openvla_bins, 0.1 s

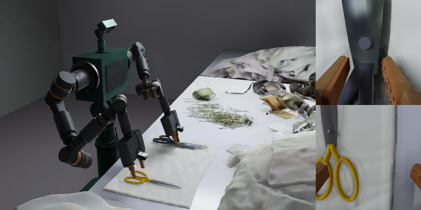R -79 262 1379, 24 94 24, -37 31 -87, 72. L 99 187 1780, 32 93 17, -31 27 -91, 27. Camera 815, 0 -94 -34

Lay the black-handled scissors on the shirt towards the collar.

128 128 128 128 128 128 255 129 127 127 127 129 128 152
